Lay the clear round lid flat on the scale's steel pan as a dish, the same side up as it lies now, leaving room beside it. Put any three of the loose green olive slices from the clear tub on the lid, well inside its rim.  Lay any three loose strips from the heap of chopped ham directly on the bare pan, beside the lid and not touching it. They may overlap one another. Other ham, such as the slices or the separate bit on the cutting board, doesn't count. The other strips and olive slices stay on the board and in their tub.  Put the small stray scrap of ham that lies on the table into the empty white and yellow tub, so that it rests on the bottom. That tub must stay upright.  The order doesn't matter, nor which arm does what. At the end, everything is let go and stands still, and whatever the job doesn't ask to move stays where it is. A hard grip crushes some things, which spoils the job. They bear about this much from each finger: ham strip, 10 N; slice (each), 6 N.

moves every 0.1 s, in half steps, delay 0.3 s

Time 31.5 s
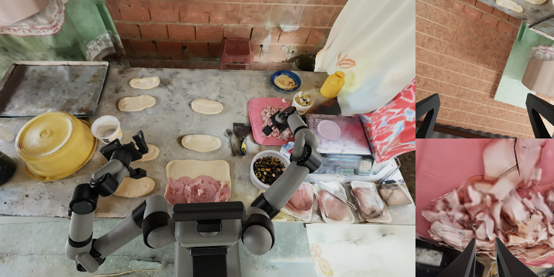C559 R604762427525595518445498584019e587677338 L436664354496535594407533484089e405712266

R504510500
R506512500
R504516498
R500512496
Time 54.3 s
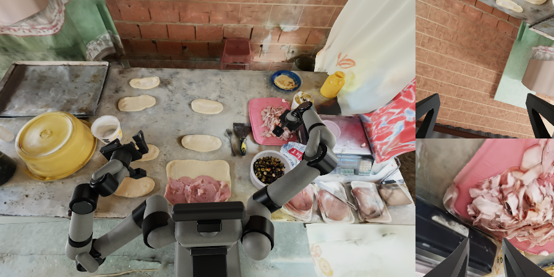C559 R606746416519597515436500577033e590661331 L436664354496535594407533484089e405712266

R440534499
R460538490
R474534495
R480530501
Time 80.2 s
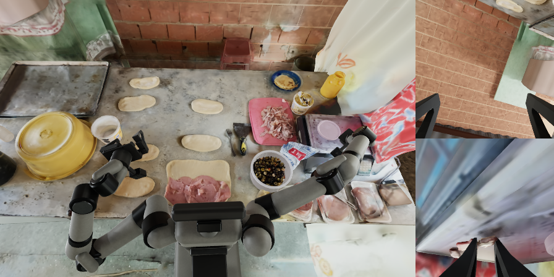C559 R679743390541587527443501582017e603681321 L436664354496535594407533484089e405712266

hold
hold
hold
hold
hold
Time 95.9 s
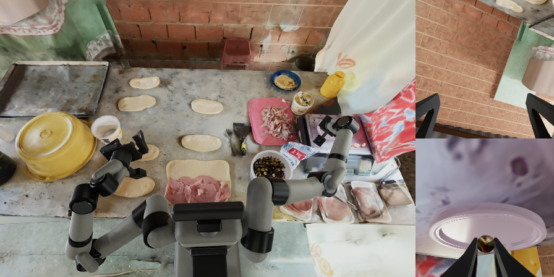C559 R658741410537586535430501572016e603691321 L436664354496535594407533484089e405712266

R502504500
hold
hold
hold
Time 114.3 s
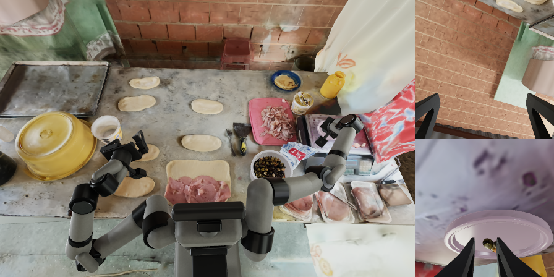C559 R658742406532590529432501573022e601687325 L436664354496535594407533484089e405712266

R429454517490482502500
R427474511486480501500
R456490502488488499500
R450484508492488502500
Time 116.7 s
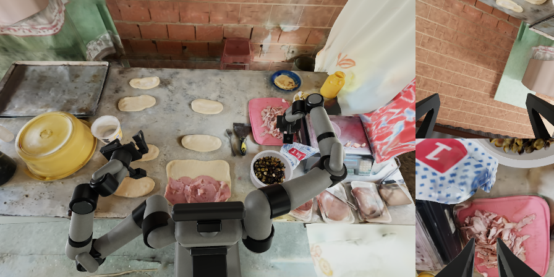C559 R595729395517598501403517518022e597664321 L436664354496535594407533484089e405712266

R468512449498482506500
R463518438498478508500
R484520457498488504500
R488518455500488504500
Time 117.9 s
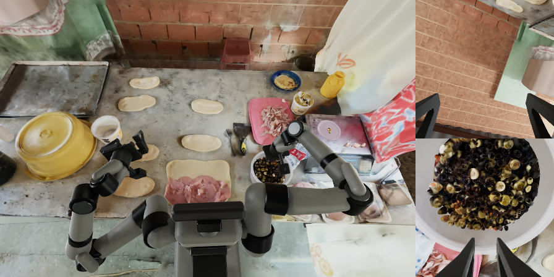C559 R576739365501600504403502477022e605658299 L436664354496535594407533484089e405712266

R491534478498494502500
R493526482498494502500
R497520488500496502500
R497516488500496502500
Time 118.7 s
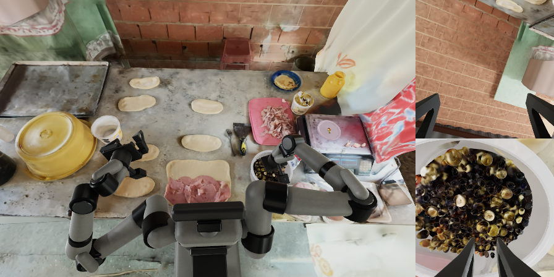C559 R574747359497600505405499469022e605657295 L436664354496535594407533484089e405712266

R498508494
R498504496
hold
hold
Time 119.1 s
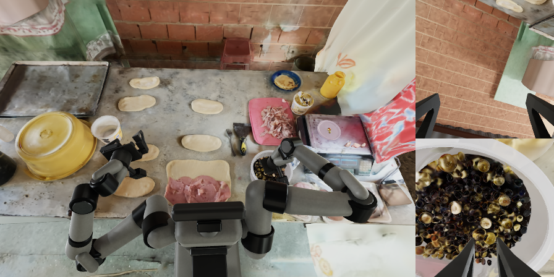C559 R573749357497600505406499467022e605657295 L436664354496535594407533484089e405712266

R498502498
R498502498
hold
R498516498
R498526500
R498528498
R498522502
R500518502
R502516502
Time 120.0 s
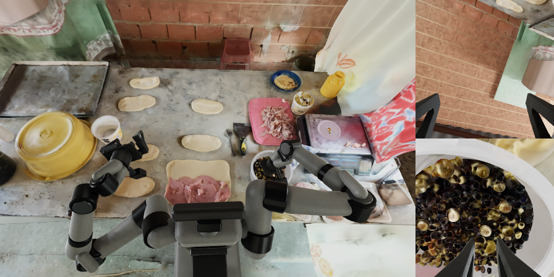C559 R573752356497600505406498467022e606658295 L436664354496535594407533484089e405712266

R504516504
R502516504
R502514504
R502508502
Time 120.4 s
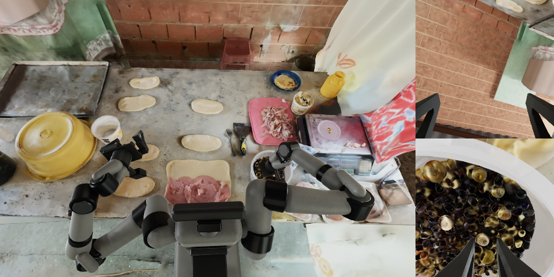C559 R573756356496600505406498467022e606660297 L436664354496535594407533484089e405712266

R504504502
R504502502
R504502502
R502502502
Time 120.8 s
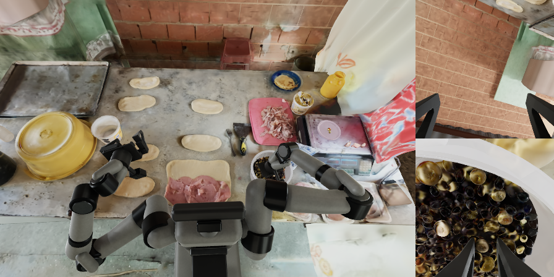C559 R572758356496600505406498467022e606661297 L436664354496535594407533484089e405712266

hold
hold
hold
hold
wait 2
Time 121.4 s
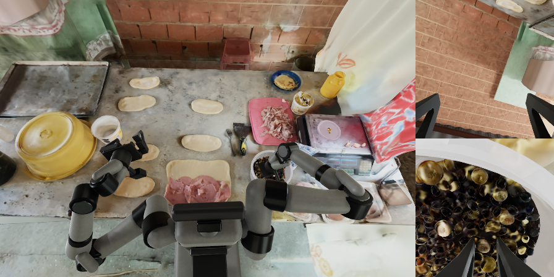C559 R573758357496600505406498467022e606661297 L436664354496535594407533484089e405712266

R502500502500498502490
R502500504500498502490
R500500502500500500494
hold
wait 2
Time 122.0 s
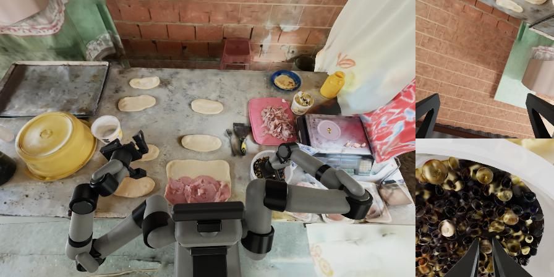C559 R573758357496600505406498466013e606662298 L436664354496535594407533484089e405712266

hold
R500472506
R504446510500504500500
R516420543504514496500
R529412569506522490500
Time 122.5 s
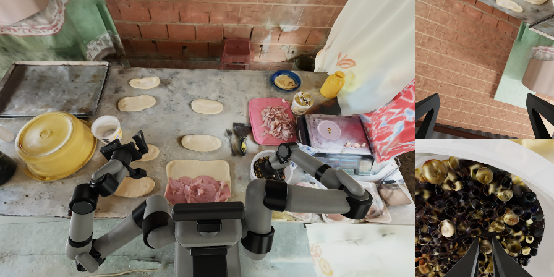C559 R573758357496600505406498467013e606661298 L436664354496535594407533484089e405712266

R529430577508522490500
R517452567506518496500
R519464561504520496500
R512474541504512496500
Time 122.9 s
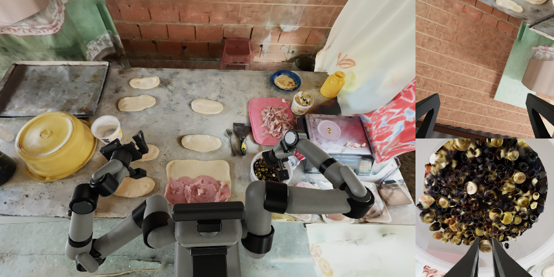C559 R577744366501600507402502478013e606659299 L436664354496535594407533484089e405712266

R514472545506512496500
R524472553504518496500
R533468566506522494500
R516476543504512498500
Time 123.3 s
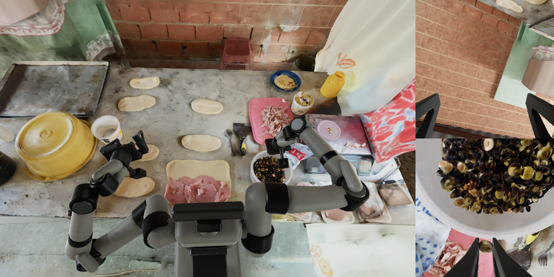C559 R580739376505599510401506490013e605661303 L436664354496535594407533484089e405712266

R522480539504514498500
R538480546506520498500
R548474556508524496500e497520526
R528480539506514498500e499516518
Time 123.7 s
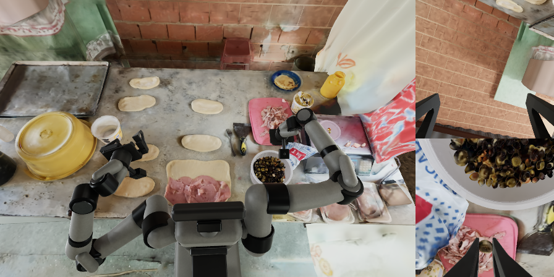C559 R586735386509599511400509504013e604664309 L436664354496535594407533484089e405712266

R533494528504514500500
R549502526502518502500
R564492537506522498500
R543490526504514498500
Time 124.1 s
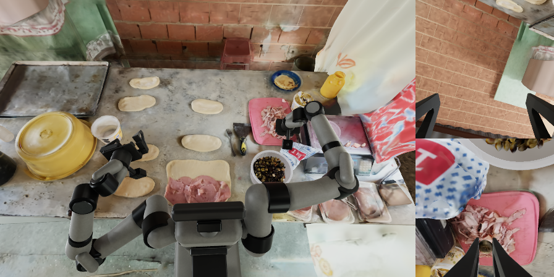C559 R594730396513598514402510518013e603666313 L436664354496535594407533484089e405712266

R541496520504512498500
R557494523508516498500
R573492525510520498500
R547498514504514500500
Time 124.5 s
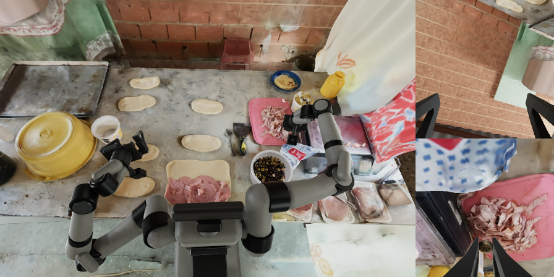C559 R604730401515598515405510531013e602668316 L436664354496535594407533484089e405712266

R546502510504512500500
R553500514508514498500
R573498515512520497500
R552502508508512498500e504522504
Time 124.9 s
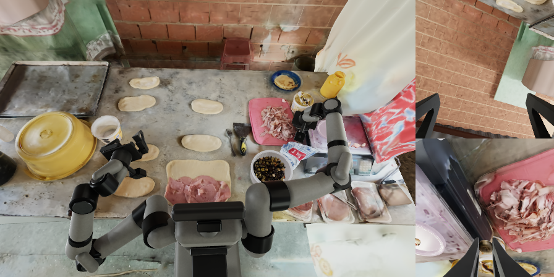C559 R616729404518597517410509542013e602670318 L436664354496535594407533484089e405712266

R550502508508512498500e506524504
R562508509510516496500
R574510507512518495500
R550506506508512496500
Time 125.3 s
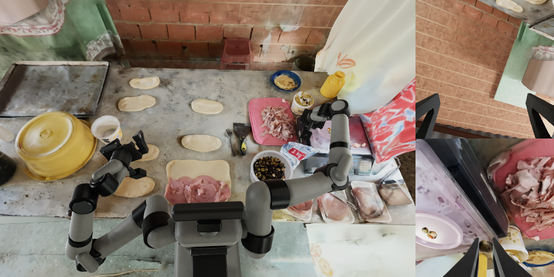C559 R626728407520595522414507551013e602673320 L436664354496535594407533484089e405712266

R548508508510512496500
R555512515514514497500
R564518509514516497500
R546518504510512496500
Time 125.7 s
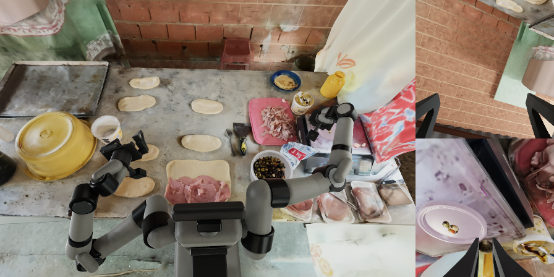C559 R639730409527593526421506561013e603678320 L436664354496535594407533484089e405712266

R526520505508506498500
R522522503506504498500
R518520503506502498500
R514518503
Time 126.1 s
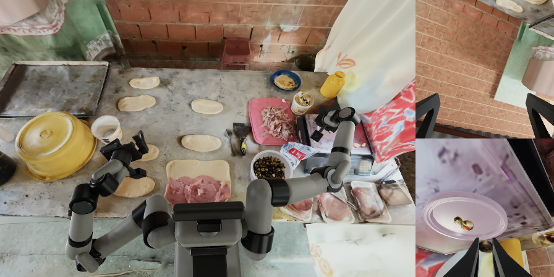C559 R649734411531590531427503568013e603682321 L436664354496535594407533484089e405712266

R512512503504502498500
R508508504e502516498
R508508502504502500500
R510510500
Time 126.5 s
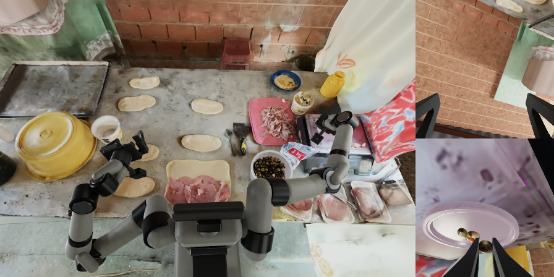C559 R652739411533589532428502569013e603684321 L436664354496535594407533484089e405712266

R506512502502502498500
R502506504
hold
R502494500
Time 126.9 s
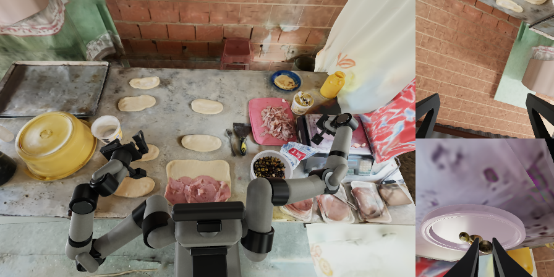C559 R654741411534588533429500570013e603687321 L436664354496535594407533484089e405712266

R502494500
R502494500
R502496502
R502496502
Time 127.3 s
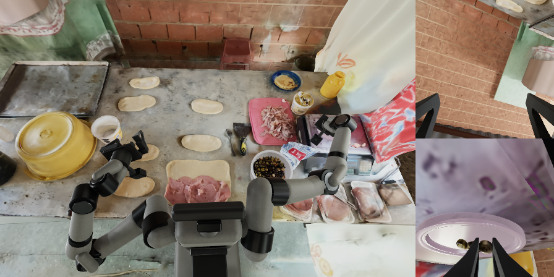C559 R654742411534588534429500571013e603688321 L436664354496535594407533484089e405712266

hold
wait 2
R502500500500500500509 L500510506496516500460
R500500500500500500509 L501520512490532500460
R498472500500498500506 L499528518490536494467
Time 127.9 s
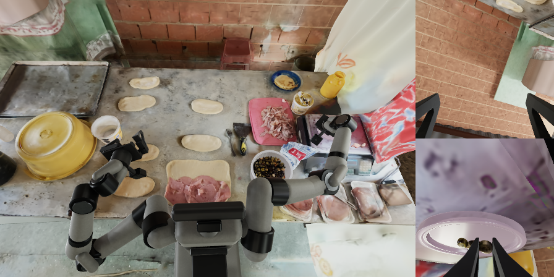C559 R654742411534588534429500571013e603688321 L436664354496535594407533484089e405712266

R498448500 L503534520492536490487
R490428496 L505536520495534488500
R485422485 L501530518499530486500
R487442481 L501522514498522490500
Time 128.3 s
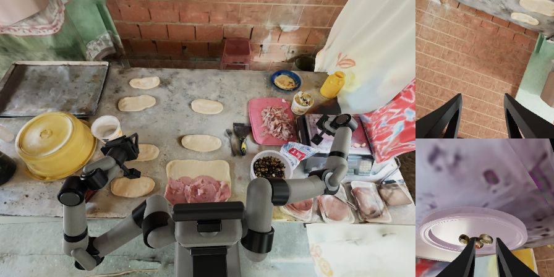C559 R654739411534588534429500570020e603686321 L437669356517540590406535501042e404712267

R489458477 L503526516498524490500
R485460477 L509534520497534486500
R487472487e507490484 L511542525495536484500
R504488492e504504494 L513536525499536486500
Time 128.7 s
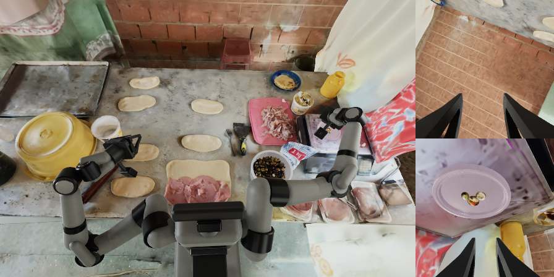C559 R651724410534587536429499570020e606679316 L438676361538541583412543519041e403715270

R498512494 L523540525499536488500
R494518496 L525540525497536488500
R494512498 L535538524494536492500
R498506498 L541534524494534496500e502500552
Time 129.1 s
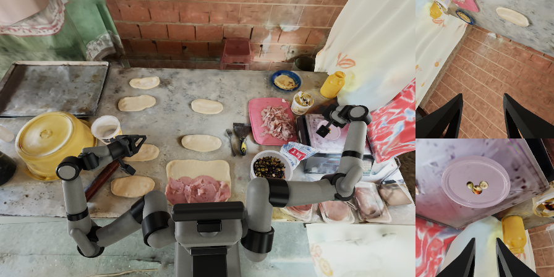C559 R651717408535586536430499571020e607677313 L440685365559539570423552536041e403717277

R498506498 L533518516498524498500e497492530
R498504498 L540522510496520504500
L553530512492520508500
L562534511490524510500
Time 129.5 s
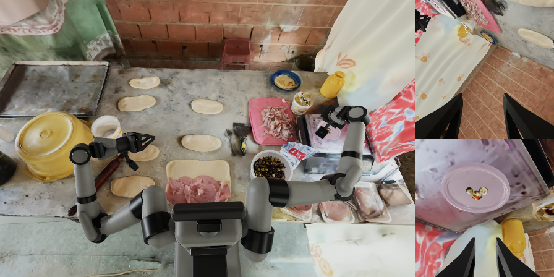C559 R650719408535587535429500571020e607677313 L448696371579538549439560551041e404721289

L560528507493520512500
L562524503495518514500e481452519
L564526503495518514500e475438517
L542518502495512512500
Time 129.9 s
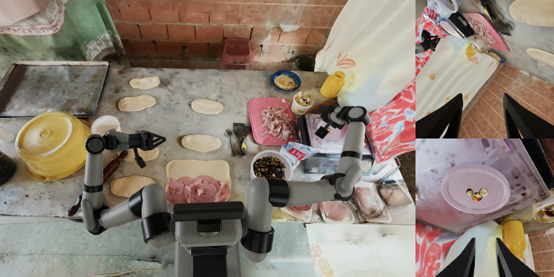C559 R650719408534587535429500571020e607677313 L458703374583545534444561556041e403717296

L542516500497510512500
L554522498499512516500
L564530495499514518500
L540514502503508512500
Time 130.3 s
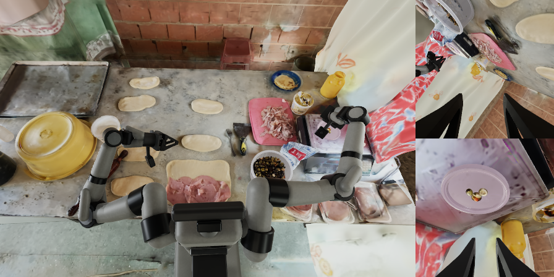C559 R649719408534587535429500571020e607677313 L469709374582552523446560559041e400710299

L540514500505508512500e503470524
L554524494503510516500e507470532
L563528487503514518500
L542512500507508512500
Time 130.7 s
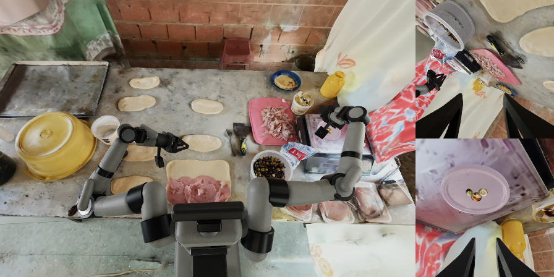C559 R649720408534587535429500571020e607677313 L479714372579560515445556562041e401705305

L544514496508510510500
L550528492507510516500
L563532485507514516500e526494541
L540518494507510512500
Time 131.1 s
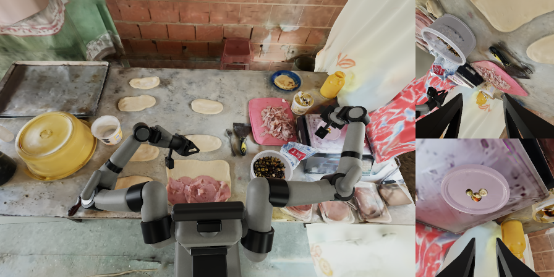C559 R649720408534587535429500571020e607677313 L491720370573568510445549568041e404702312

L538518496507508512500
L548530494509510514500
L561536483509514516500
L542520492509508512500e525488529
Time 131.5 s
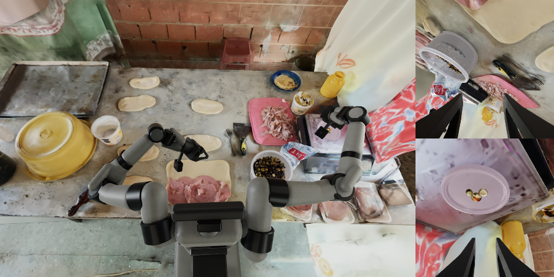C559 R649720408534587535429500571020e607677313 L501727367566575506446541574041e408702319

L540520492509508512500
L546530492511510515500
L561538485511514517500
L542522492508510510500
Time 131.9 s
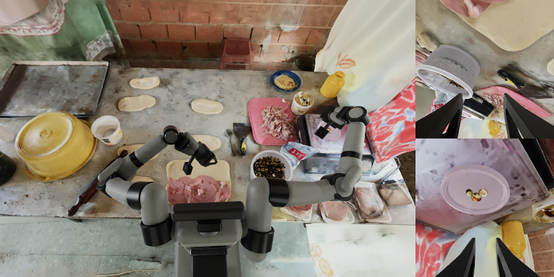C559 R649720408534587535429500571020e607677313 L510734364558581506448532579041e414702325

L540522492510508510500e533484528
L542538492511510517500e541482532
L557542485511512517500
L542522496510508510500
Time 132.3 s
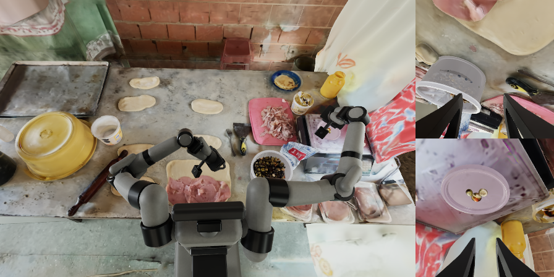C559 R649720408534587535429500571020e607677313 L520740361551586506451523584041e422703332

L540526492510508510500
L542540494511508515500
L549542486509508512500
L542528492508506508500
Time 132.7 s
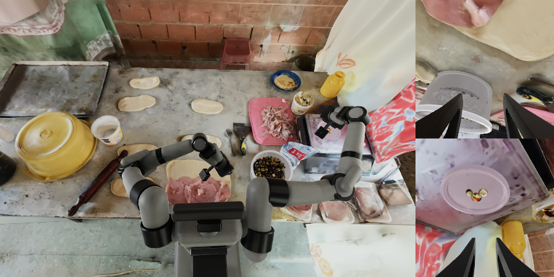C559 R649720408534587535429500571020e607677313 L528748358542590508456513589041e431701337

L530526499506504506500e535494514
L522524501506504504500e526494511
L518520501
L516516499502502502500
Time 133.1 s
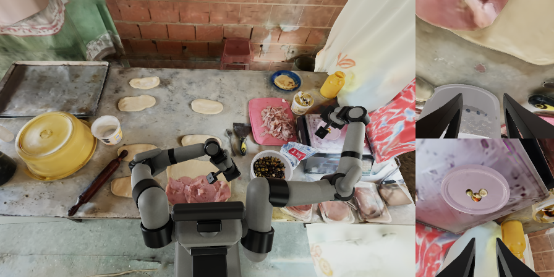C559 R649720408534587535429500571020e607677313 L535756356535593511459505591041e440702341

L514514499
L512514497
L510514498502500502500
L510514496e512496505
